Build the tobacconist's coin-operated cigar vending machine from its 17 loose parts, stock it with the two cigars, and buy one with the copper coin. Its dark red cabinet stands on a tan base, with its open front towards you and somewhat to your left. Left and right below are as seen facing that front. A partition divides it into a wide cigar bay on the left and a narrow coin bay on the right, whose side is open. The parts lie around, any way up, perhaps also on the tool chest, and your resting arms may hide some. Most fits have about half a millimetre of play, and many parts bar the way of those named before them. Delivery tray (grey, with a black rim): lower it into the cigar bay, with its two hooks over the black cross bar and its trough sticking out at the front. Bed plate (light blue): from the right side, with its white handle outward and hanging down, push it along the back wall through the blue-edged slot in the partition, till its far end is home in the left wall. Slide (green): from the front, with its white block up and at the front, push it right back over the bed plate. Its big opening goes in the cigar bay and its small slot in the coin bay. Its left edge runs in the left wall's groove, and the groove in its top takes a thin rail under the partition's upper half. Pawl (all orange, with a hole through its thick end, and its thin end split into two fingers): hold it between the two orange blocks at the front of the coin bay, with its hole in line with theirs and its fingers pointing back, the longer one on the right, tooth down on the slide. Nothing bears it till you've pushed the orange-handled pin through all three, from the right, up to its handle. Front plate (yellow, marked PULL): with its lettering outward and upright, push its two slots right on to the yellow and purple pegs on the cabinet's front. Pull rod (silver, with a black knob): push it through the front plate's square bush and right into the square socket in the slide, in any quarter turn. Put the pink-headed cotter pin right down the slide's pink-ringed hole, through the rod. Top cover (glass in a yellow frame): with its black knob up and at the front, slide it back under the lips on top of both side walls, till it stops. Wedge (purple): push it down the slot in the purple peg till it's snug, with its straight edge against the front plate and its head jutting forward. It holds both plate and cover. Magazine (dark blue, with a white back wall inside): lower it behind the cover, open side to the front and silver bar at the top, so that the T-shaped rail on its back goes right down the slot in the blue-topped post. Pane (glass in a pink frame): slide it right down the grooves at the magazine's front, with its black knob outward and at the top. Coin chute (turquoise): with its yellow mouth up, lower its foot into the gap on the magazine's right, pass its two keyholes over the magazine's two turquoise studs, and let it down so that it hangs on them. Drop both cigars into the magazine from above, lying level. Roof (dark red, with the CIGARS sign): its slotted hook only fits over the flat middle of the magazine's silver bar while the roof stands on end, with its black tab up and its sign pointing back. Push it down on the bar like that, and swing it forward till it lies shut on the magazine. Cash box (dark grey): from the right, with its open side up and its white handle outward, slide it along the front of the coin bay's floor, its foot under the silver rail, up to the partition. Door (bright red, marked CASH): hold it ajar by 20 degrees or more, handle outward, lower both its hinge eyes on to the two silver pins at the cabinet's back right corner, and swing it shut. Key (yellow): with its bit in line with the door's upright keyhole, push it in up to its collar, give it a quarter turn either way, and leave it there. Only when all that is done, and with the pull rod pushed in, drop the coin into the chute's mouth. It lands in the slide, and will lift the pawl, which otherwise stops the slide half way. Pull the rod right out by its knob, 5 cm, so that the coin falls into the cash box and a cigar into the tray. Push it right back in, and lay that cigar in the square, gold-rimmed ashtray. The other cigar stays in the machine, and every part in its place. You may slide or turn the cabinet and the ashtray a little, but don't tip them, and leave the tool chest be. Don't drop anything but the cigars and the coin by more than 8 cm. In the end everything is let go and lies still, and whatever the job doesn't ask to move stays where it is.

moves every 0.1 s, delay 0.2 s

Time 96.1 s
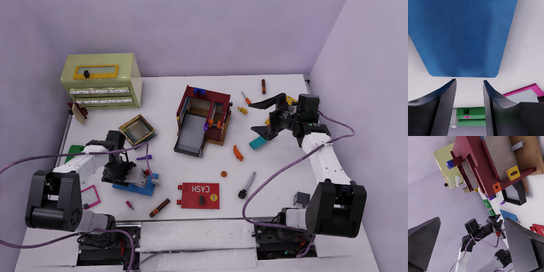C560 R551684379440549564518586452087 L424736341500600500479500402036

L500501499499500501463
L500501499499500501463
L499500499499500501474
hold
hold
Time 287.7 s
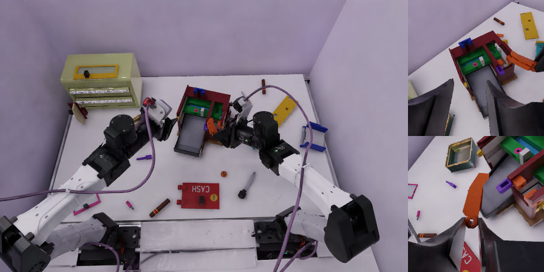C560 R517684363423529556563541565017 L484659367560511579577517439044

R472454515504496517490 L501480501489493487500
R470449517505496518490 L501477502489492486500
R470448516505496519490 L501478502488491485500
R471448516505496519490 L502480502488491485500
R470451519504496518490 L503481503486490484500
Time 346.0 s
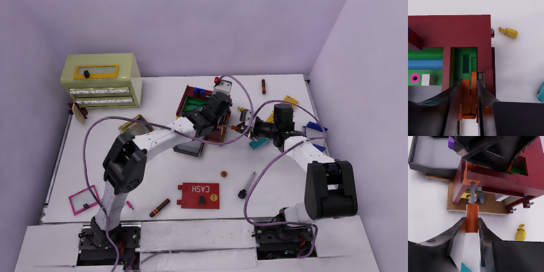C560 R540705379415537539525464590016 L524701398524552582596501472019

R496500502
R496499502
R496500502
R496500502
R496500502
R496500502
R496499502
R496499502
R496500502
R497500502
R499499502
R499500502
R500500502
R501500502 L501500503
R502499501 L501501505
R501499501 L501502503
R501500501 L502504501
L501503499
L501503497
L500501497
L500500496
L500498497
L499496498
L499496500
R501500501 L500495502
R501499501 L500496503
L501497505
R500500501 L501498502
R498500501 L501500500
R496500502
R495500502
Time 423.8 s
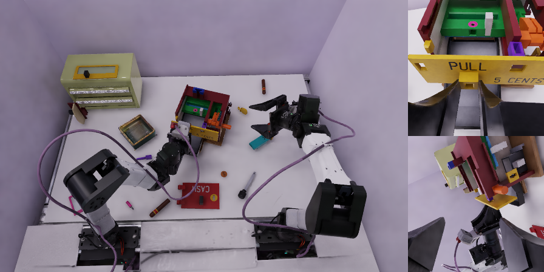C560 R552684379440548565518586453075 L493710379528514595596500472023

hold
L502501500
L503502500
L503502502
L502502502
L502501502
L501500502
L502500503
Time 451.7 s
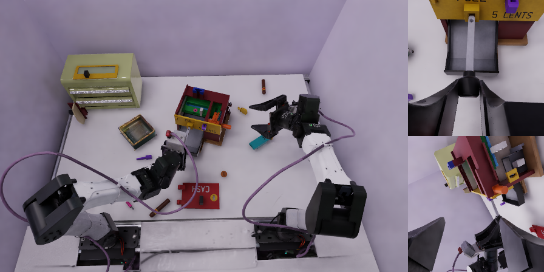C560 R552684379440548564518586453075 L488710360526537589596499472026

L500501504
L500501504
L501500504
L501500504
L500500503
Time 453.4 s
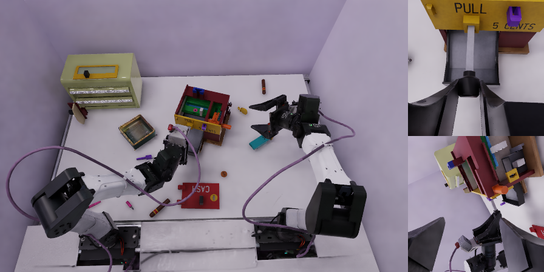C560 R552684379440548564518586453075 L490711366527537589596498472026

L504499512
L504499512
L504499512
L504499512
L503499508
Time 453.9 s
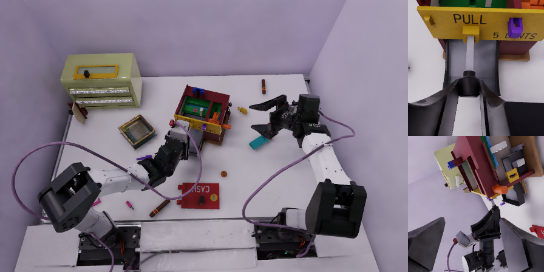C560 R552684379440548564518586453075 L491711371527536589596498472026

L503499507
L503499507
L503499508
L502499507
L502499505
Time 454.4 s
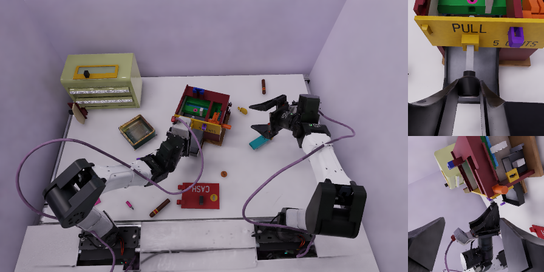C560 R552684379440548564518586453075 L492711374527537589596498472026

L502498504
L502498505
L502499503
L501499502
hold
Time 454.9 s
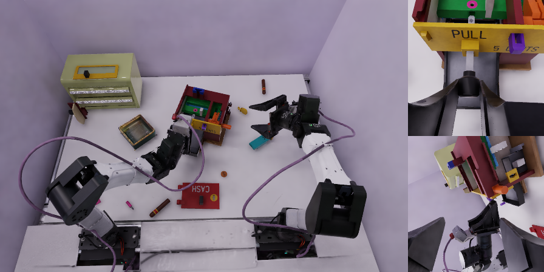C560 R552684379440548564518586453075 L492711376527537589596498472026

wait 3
L501498502
L502497503
L502497503
L502497503
L501497503
L502497503
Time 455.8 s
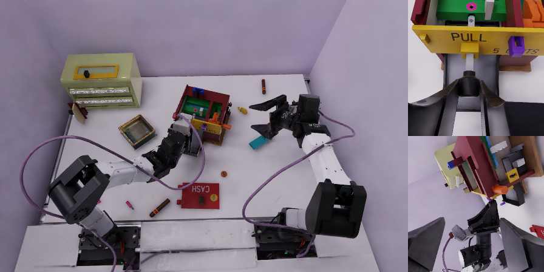C560 R552684379440548564518586453075 L493711377527537589596498472026

L501498503
L501498503
L501498504
L501499504
L501499504
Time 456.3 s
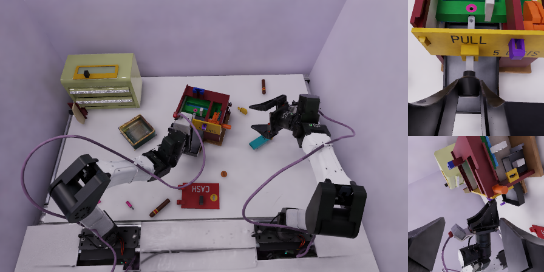C560 R552684379440548564518586453075 L493711378527537589596498472026

L501499504
L501499504
L501500504
L501500503
L501499502
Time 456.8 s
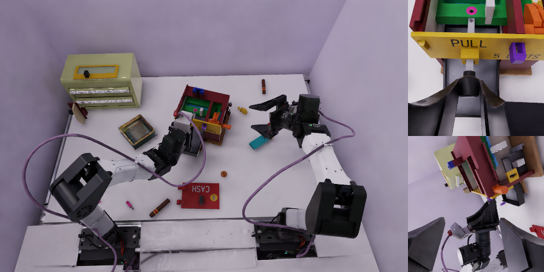C560 R552684379440548564518586453075 L493711379527537589596498472026

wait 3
L500500502
L501500503
L501499505
L501499505
L501499505
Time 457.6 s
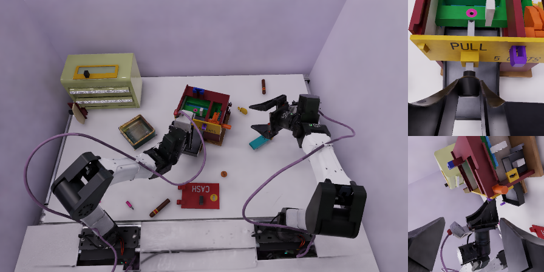C560 R552684379440548564518586453075 L494711380527537589596498472026

L501499504
L501499504
L501498504
L501498505
L501498505
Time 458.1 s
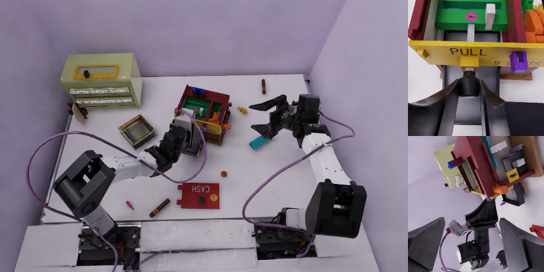C560 R552684379440548564518586453075 L494711382527537589596498472026

L501498503
L500498502
L500498502
L500498502
L500498502
L500498502
L500498502
L500498502
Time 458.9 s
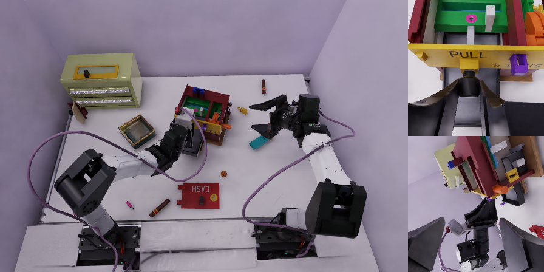C560 R552684379440548564518586453075 L494711383527537589596498471026

L500498502
L500498502
L500498502
L500498502
L500498502
L500498502
L500498502
L501499501
L501500500
L501500500500500500520
L501500500500500500520
L501500500500500500519
L500503498
L499507496
L498508496
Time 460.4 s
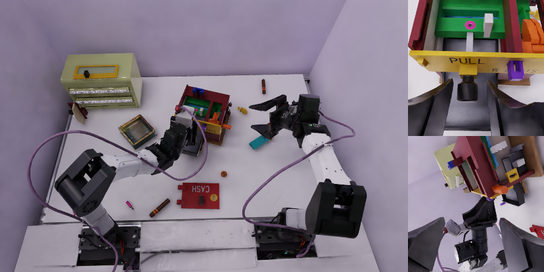C560 R552684379440548564518586453075 L495709384528535589596497471045

L498508496
L498507496
L498507496
L498507496
L498507496
L499505497
L500503498
L500501498
hold
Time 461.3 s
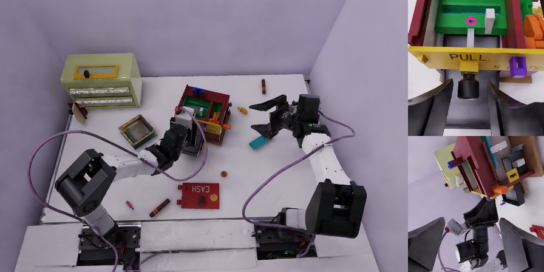C560 R552684379440548564518586453075 L495710383527536589596498472045

hold
hold
hold
hold
hold
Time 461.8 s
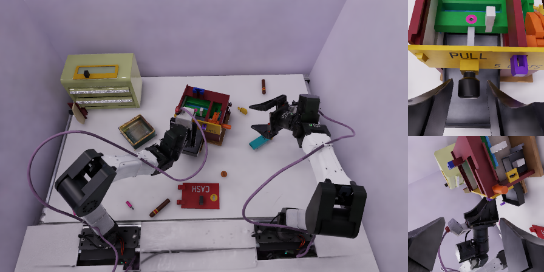C560 R552684379440548564518586453075 L494711383527537589596498472045

L497497493
L494495485499499500500
L492493479
L493485477500498499500
L495481480501498497489
L495484484499497496489
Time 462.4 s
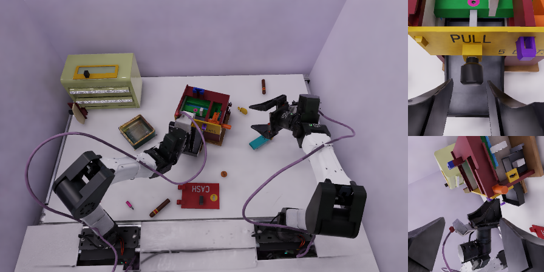C560 R552684379440548564518586453075 L492713378526541587596501471045

L493490486497497496491
L492494488496497496500
L492495489496497496500
L492495490495496496500
L492495490494496496500
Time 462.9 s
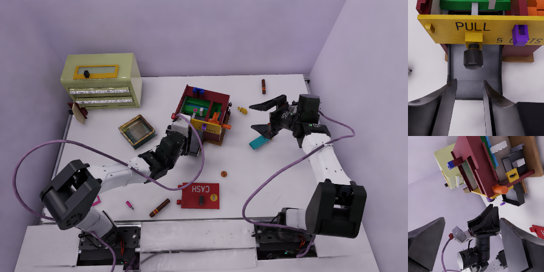C560 R552684379440548564518586453075 L490711373525543587596499472035

L491496490494496495500
L491495490493496495500
L491495490493496494500
L490498488491496494500
L489499488490496494500
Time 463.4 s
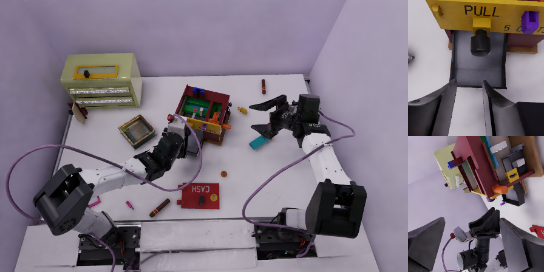C560 R552684379440548564518586453075 L487712369523549584597497475035

L486500488488495494500
L484500488487495494500
L483500486485494493500
L483499484484494493500
L482498482483493492500
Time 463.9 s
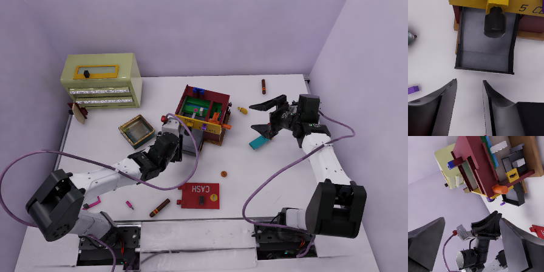C560 R552684379440548564518586453075 L481715364520561577598492481035

L481498481482492492500
L478497479480491491500
L477498477479490491500
L475498475477489491500
L475498473476488491500
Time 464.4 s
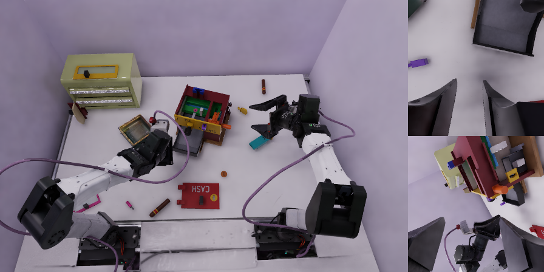C560 R552684379440548564518586453075 L472718358516574565599486492035

L474497472475488491500
L474497470475487491500
L474496469475487491500
L475496468475487491500
L476495468475487492500
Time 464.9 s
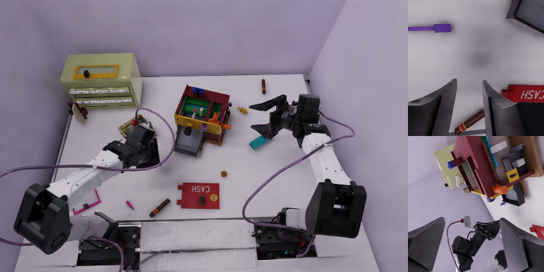C560 R552684379440548564518586453075 L459720348512590542597480514035

L477495467476487492500
L478495467475487492500
L478496466475486492500
L478496467474486492500
L479497466474487492500
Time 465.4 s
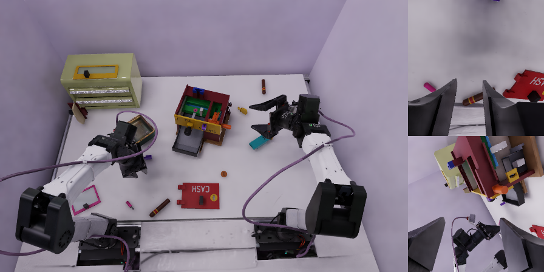C560 R552684379440548564518586453075 L448721339512598518591482537035

L479497466474488492500
L480497466474488492500
L482496469475488492500
L484495471476489492500
L491493478483493493500
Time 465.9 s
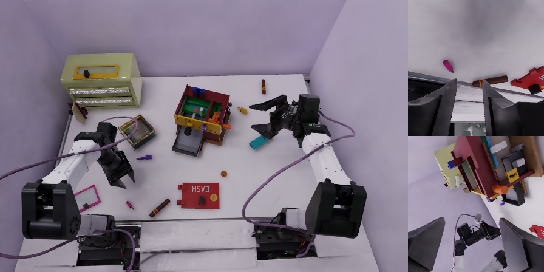C560 R552684379440548564518586453075 L438723329517598493581490558035

L493495486487493493500
L494497493491493494500
L494499496492492494500
L497499494492494495500
L502498492494497495500
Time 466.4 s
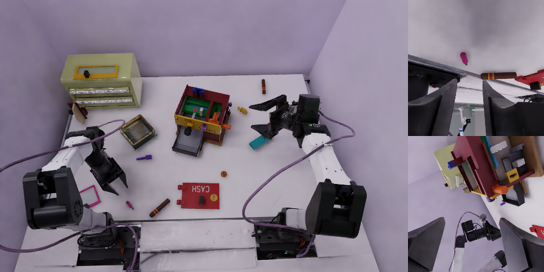C560 R552684379440548564518586453075 L432725324522596480573497568035

L504498490494498495500
L505500488494498495500
L505501486493498495500
L506502485492498495500
L505500489494498495500
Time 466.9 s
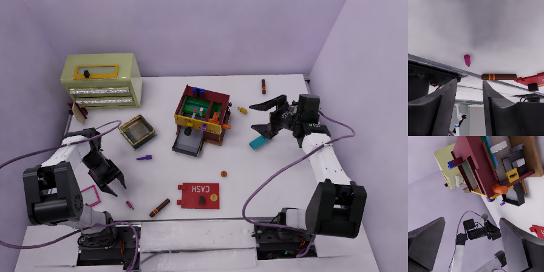C560 R552684379440548564518586453075 L432726323523595478572499570035

L505499492495498496500
L504497494496498496500
L504497494496498496500
L505497494496498496500
L505496494496498496500
L504496494496499496500
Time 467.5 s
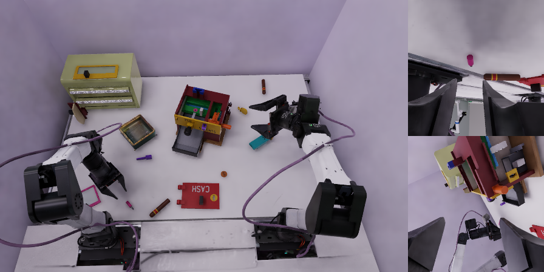C560 R552684379440548564518586453075 L432727322524594475571500570035

L503496494497499497500
L502497494497500498500
L502497496
L501498497
hold
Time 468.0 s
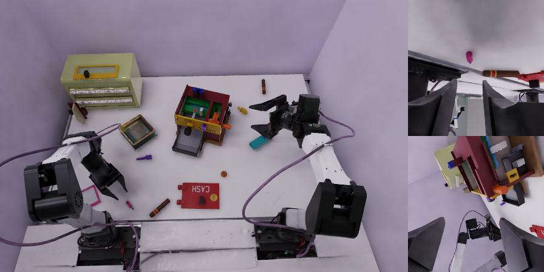C560 R552684379440548564518586453075 L433727321527592473570500571035

hold
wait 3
L502508499
L504515497
L505522496
L505523499
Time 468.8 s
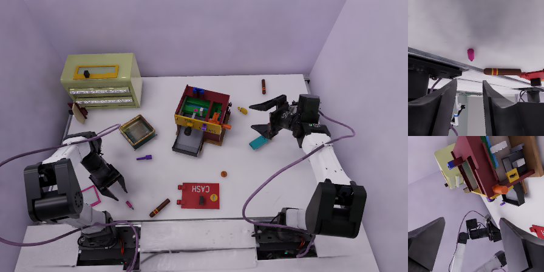C560 R552684379440548564518586453075 L433727319528592472570500571035

L504521503503499501500
L504518505504498501500
L503516506504498501500
L504514506503498501500
L504514505502498501500
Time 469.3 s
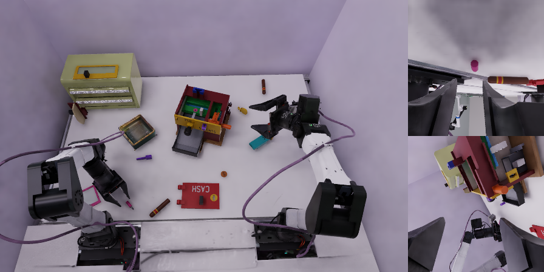C560 R552684379440548564518586453075 L435733316528591471571501570035

L504513504502498501500
L504512504502498501500
L504511504502498501500
L503508505502498501500
L503506505501497501500
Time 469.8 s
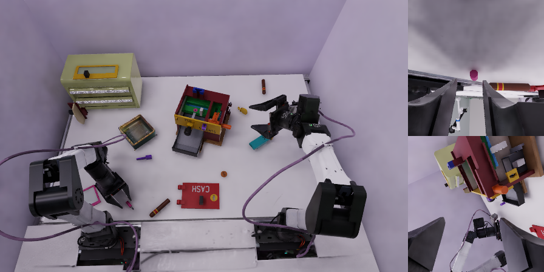C560 R552684379440548564518586453075 L435737316528592471572500570035

L502505505501497501500
L502504505501497501500
L502504505
L502503504
L502503504
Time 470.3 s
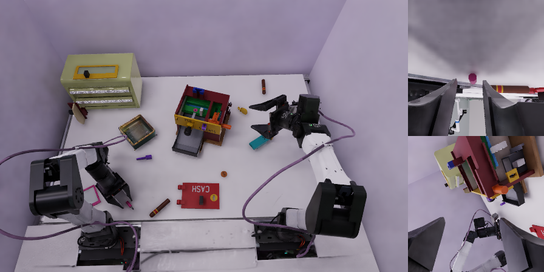C560 R552684379440548564518586453075 L436738316528592472571500570035

L502502502
L501501501
hold
hold
hold
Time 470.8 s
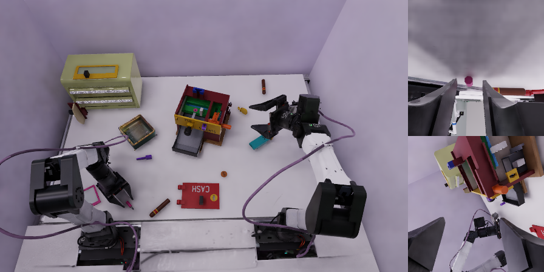C560 R552684379440548564518586453075 L436738317527592473570500572035

L500500500500501500465
L500500500500501500465
L500500500500501500477
L499500500500501500491
L499500500500500500491
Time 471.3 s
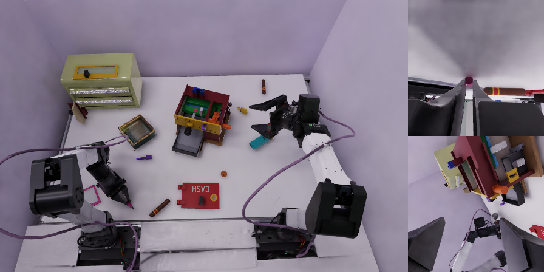C560 R552684379440548564518586453075 L436738317527592473570500572009

L499500500500500500491
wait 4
L500494497499501500491
L501488494497501500491
L501481493497500499491
L501475494497500499491
L501472504502500501491
L502471511507502501491
L505472519511504502491
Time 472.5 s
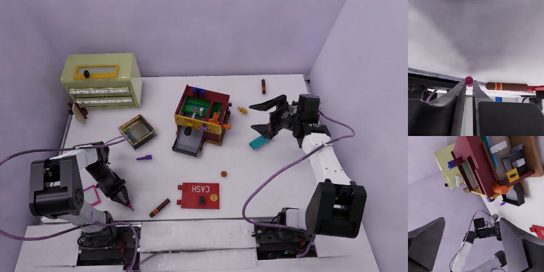C560 R552684379440548564518586453075 L436735316528591470570502572009

L509473524514505503491
L514472531518508504491
L516471537521508504491
L519468542523509504491
L520466545525509504491
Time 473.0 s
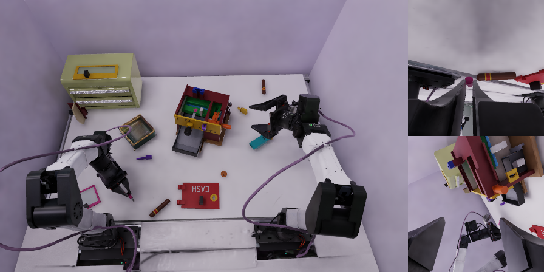C560 R552684379440548564518586453075 L440726325523596485577492564009

L522465548526509505491
L523465550528509505491
L523463552529508505491
L524462555530508505491
L525460557531508504491
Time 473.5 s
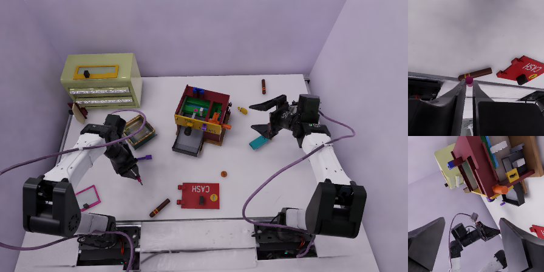C560 R552684379440548564518586453075 L450715338520598505586480546009

L526458558532507504491
L528458560533507504491
L529458561533507505491
L531458564533507505491
L531456565534507505491
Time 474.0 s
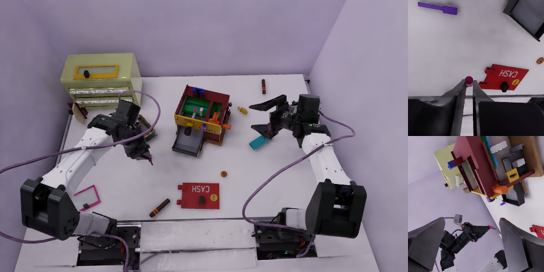C560 R552684379440548564518586453075 L461703354519593532592472526010

L532455564535508505491
L532452563536508504491
L531452561535508504491
L530453559534507503491
L525456553531505503491
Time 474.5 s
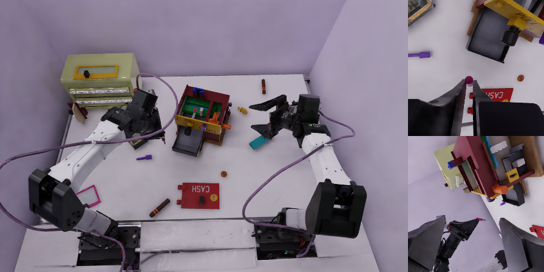C560 R552684379440548564518586453075 L473694370521581555596472506010

L525456552531504503491
L526454552531504502491
L521457544527503501491
L521461540525503501491
L520465536523502501491
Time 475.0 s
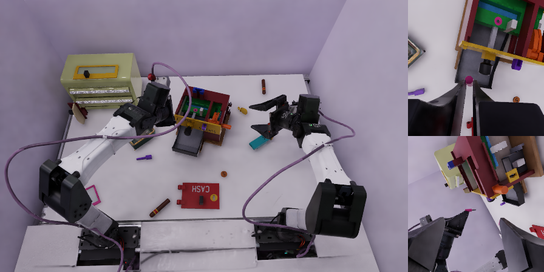C560 R552684379440548564518586453075 L482688383523568570597477491010

L521467536523502501491
L522469536522502500491
L520471534522502500491
L519470533521501500491
L518471531521501500491
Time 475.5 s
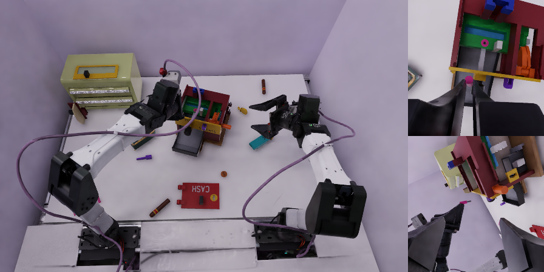C560 R552684379440548564518586453075 L488687390524561576597482484010

L518473530520501500491
L517474530520501499491
L517476529520501499491
L516479528519501500491
L516484526518501500491
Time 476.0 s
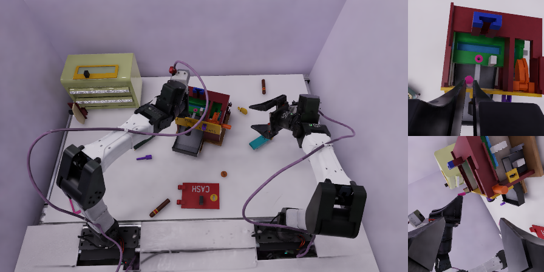C560 R552684379440548564518586453075 L494689397526553581597489477010

L514488523516501501491
L513492520515500501491
L511492518514500501491
L510491517514499500491
L509489516513499499491
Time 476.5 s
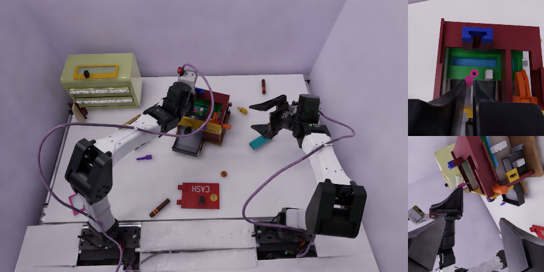C560 R552684379440548564518586453075 L498692401527547584596494473010

L508488516513499499491
L507489514512499498491
L506490512511499498491
L504489510510498498491
L503488509509498498491
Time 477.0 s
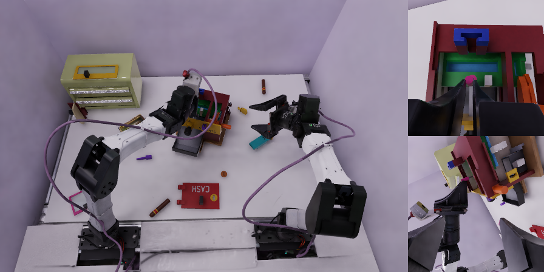C560 R552684379440548564518586453075 L500696404527545585595498470010

L503487508509498497491
L502489508508498498491
L502491507508498498491
L502489508508498498491
L502486508508498497491
